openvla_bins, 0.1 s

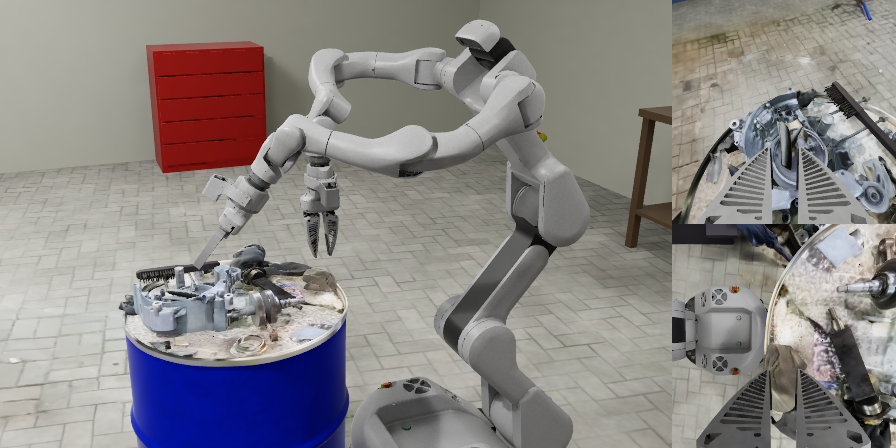R -37 73 1996, 2 95 30, -94 12 -33, 33. L -330 88 1811, -59 76 27, 8 -27 96, 33. Camera 865, 0 -94 -34

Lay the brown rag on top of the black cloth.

132 129 127 130 122 127 69 128 128 128 128 128 128 72
